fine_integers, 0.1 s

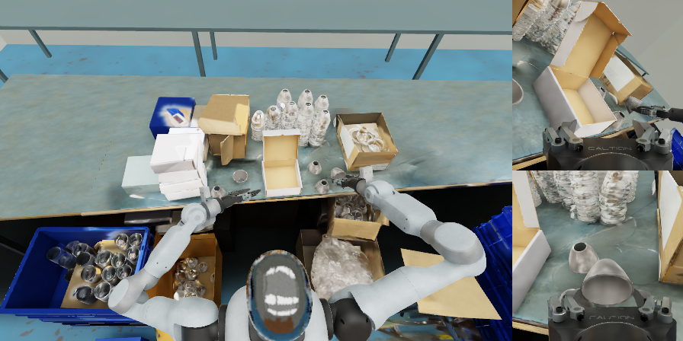R 620 -373 86, 69 21 -69, 22 -97 -8, 75. L 536 33 150, 50 -82 -28, -50 -54 68, 82. Camera -90 46 1227, 56 -2 -83, -5 -100 -1
62012,-37286,8562,-27341,-2593,-11576,7501,53637,3332,14954,19454,-2301,9144,8157

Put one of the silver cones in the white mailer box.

61509,-34040,9465,-25879,-4236,-12287,7004,54892,616,14939,18949,-2201,8432,8068
